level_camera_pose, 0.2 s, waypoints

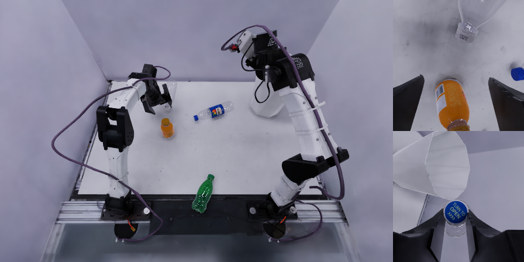R 264 421 523, 30 44 85, 51 -82 25, 29. L -184 762 597, 14 94 31, 93 -23 29, 93. Camera 854, 0 86 51, 100 0 0
R566605381530544585551418525029 L454690399514594531593477529093

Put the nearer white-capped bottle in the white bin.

R565601394527532591560421511000 L455686409511588546598482512093
